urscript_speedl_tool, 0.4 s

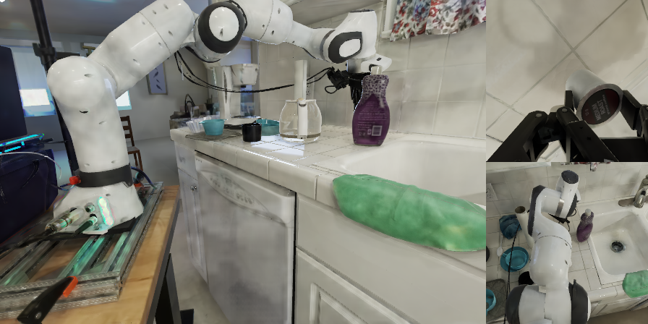R 443 96 925, 22 91 34, 5 -35 93, 46. Camera 375, -1 28 96, 100 4 0

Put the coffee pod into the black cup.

speedl(in_tool([0.000, -0.001, 0.001, 0.00, 0.00, 0.00]), a=5)
rq_move(237)
